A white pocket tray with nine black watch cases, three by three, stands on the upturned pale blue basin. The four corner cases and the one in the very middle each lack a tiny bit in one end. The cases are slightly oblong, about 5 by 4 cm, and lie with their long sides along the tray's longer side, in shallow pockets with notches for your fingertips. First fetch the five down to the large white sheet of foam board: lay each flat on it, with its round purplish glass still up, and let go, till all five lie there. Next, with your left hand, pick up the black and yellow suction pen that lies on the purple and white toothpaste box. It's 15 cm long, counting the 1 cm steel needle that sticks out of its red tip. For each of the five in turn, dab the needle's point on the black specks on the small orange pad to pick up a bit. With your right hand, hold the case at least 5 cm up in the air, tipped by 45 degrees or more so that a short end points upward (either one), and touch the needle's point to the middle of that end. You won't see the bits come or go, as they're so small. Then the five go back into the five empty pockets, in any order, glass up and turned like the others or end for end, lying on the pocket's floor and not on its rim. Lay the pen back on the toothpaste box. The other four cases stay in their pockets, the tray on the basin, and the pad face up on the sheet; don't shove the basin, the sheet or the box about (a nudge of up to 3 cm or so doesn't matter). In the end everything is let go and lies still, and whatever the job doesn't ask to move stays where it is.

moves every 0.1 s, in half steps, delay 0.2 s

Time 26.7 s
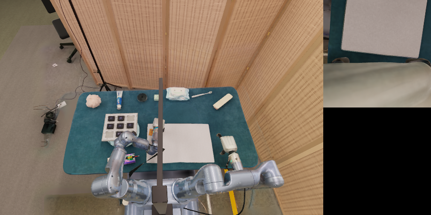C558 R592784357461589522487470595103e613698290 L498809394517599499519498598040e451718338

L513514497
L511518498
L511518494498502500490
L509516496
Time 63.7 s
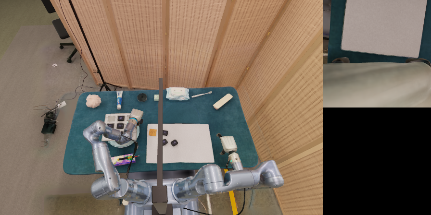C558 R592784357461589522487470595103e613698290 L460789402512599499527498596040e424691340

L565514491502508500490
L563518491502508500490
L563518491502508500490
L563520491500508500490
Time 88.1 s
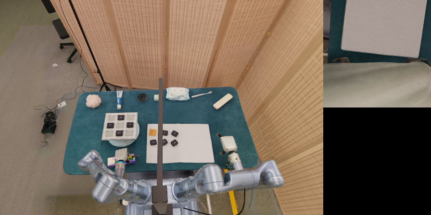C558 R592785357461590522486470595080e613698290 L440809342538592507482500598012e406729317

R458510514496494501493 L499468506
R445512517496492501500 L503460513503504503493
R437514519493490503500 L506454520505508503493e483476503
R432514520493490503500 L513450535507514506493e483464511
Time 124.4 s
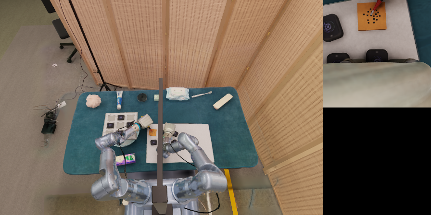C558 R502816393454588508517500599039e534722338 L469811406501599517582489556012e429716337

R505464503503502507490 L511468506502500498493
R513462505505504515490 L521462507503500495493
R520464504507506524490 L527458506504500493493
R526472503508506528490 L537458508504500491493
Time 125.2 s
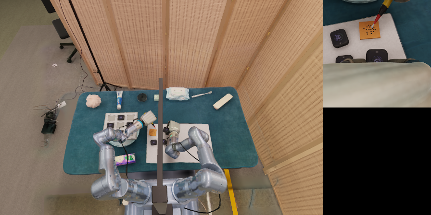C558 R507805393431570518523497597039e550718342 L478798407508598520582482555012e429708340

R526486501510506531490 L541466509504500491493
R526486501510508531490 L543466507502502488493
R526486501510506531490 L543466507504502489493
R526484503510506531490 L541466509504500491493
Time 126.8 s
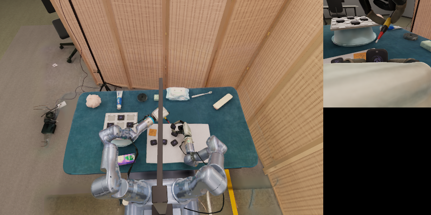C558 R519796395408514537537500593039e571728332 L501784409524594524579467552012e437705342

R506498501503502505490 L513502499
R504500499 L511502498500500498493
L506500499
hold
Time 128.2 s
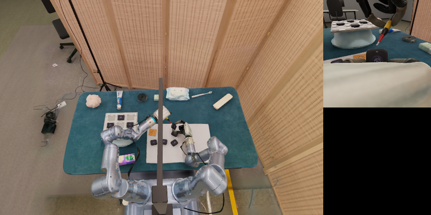C558 R520796395408511538538499593039e572729331 L504784409525594525578466552012e438706342

L500506500
L502506498
L503506497
L502506498
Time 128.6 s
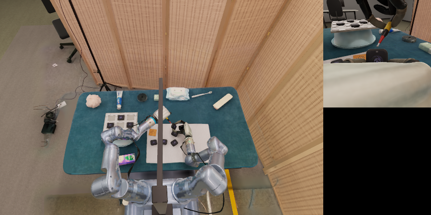C558 R520796395408511538538499593039e572729331 L504785409525594525578466552012e438707342

L502506500
L500500500
L500500500
hold
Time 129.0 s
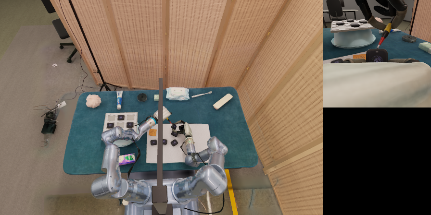C558 R520796395408511538538499592039e572729331 L504786409525594525578465552012e438708342

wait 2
L494492507
L487486514
R492504498497498493490 L470486518502500502493
R486508499494496482490 L457494518501500506493
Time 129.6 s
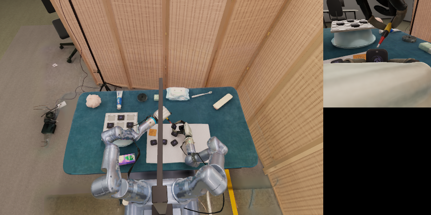C558 R520796395408511538538499593039e572729332 L503784410525594524578465552012e438707342

R482510500492494472490 L447510511498498510493
R480512500491492465490 L446522503498498510493
R478512499489492465490 L446530495496498509493
R478512499489494465490 L448532495496498511493
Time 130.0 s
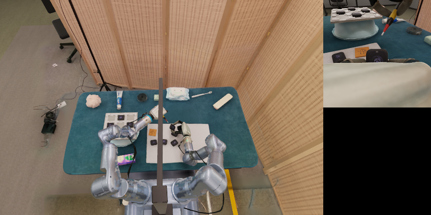C558 R516799394411531532533497594039e568725335 L494785412520595524579470553012e435705342

R478514499491494465490 L448532495498498512493
R476514499491492465490 L448534493498498510493
R474516497489492465490 L448534493496498509493
R474514499489492465490 L450532494496498509493
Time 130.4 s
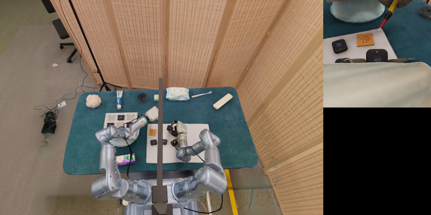C558 R512802394421556524526496596039e559720340 L484792411513597522581477554012e431706341

R472516496489492465490 L450534494498498512493
R472516496489494465490 L451536492498498512493
R472526496489494465490 L455540488496500509493
R472534496489492467490 L457544489496500509493
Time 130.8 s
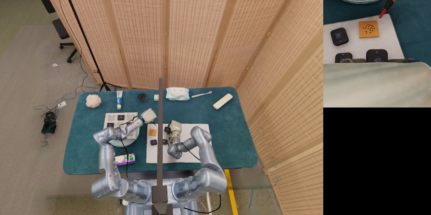C558 R507805393439577515520497598039e547718342 L474798410506598520581484556012e429708340

R478542495490494478490 L470546489498498508493
R484544497494498489490 L484544486
R495536495497500493490 L496534489
R499526496 L500524492
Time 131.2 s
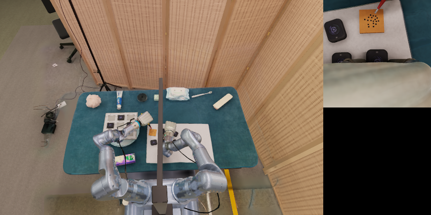C558 R503813393453588508516499599039e536719340 L468807408501598519581488557012e428713338

R500512500500500500527 L501512496
R500504500500498500527 L499506496
R502502500500500500513
R502502500500500500505
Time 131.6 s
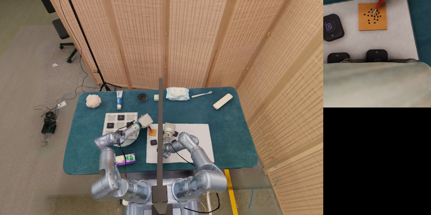C558 R502816393454588508516499599051e534722338 L469810407501598519582488557012e428716337

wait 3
R502486498
R504472499500502500500
R524466501500514500500
R541466500500522500500
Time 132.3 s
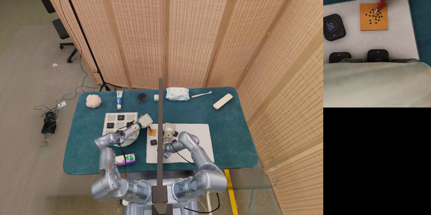C558 R503814392454588508516500599052e535721339 L468810407501598519581488557012e428716337

R551480499500528500500
R549492498502528500500
R542498497500524500500
R525500497500514500500
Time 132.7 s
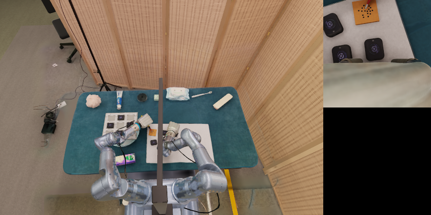C558 R512810392455588516533499594052e537719341 L468810407501598519581488557012e428716337

R521500498500510498500
R521504498500512498500
R519504498500512500500
R515504497500508500500
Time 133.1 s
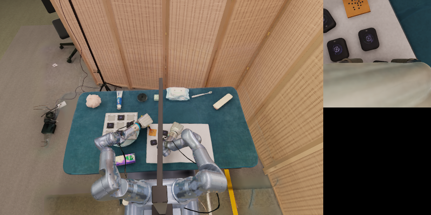C558 R517810392458588520542499591052e538720340 L468810407501598519581488557012e428716337

R515502499500508500500
R513502499500508500500
R513502499500506500500
R511502498500506500500
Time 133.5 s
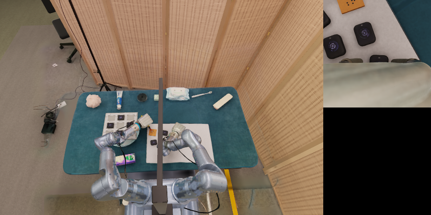C558 R520811391459588523547499588052e537720340 L468810407501598519581488557012e428716337

R511502498500506500500e494494501
R506502499e491492502
hold
R499496504
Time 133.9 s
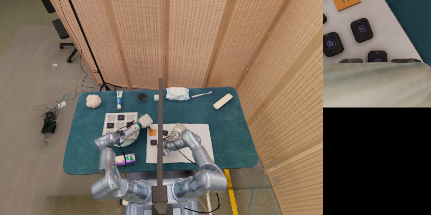C558 R521812391459588524550500587053e537720340 L468810407501598519581488557012e428716337

R500496502
R500496502
hold
hold
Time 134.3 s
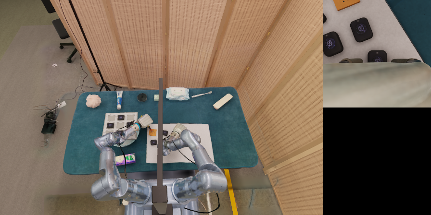C558 R522811391459588524550500587053e537720340 L468810407501598519581488557012e428717337

hold
L502502500
L502504500
L500506500
L500506500
L500506498
L502506498
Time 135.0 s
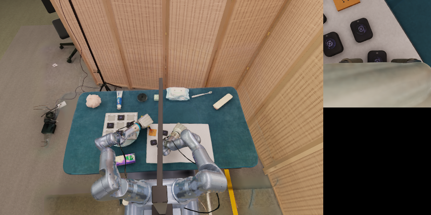C558 R521811391459588524550499587053e537720340 L469811407501598519582488557012e429717337

L500506500
L500500500
L500500500
hold
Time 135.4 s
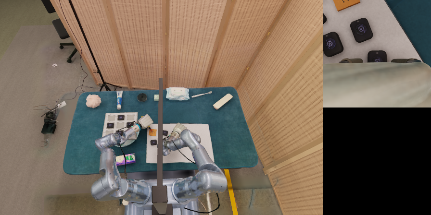C558 R522811391459588524550499587053e537720340 L469811406501598519581488557012e429718337

hold
hold
R500510500
R500516502
R498518500
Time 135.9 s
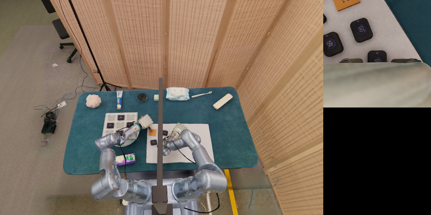C558 R522811391460588524550499586053e536720340 L469811406501598519581488557012e429718337

R500514498
R500514498
R500514498
R500514498
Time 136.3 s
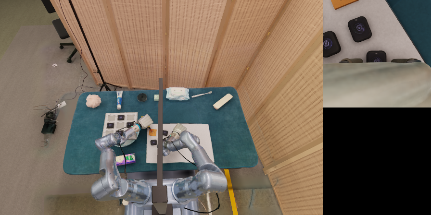C558 R521814392459588525550499586053e536722339 L469811406501598519581488557012e429718337

R500510498
R500508498
R500508498
R500506498498498500466
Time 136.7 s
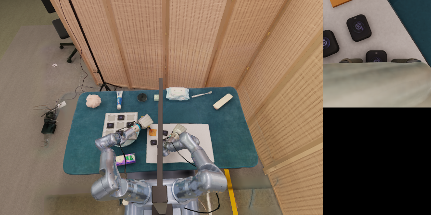C558 R521816392459588525550499586053e535723338 L469811406501598519581488557012e429718337

R500504498498498500466e494494501
R502502498500500500487e494494501
R500502498500500500489
R500502498500500500489
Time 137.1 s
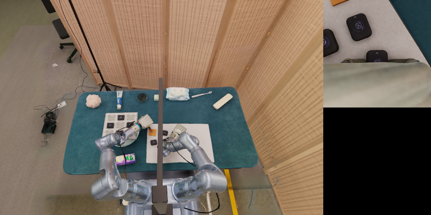C558 R522816391459588524550499587039e535723338 L469811406501598519581488557012e429718337

R500502498500500500489
hold
hold
hold
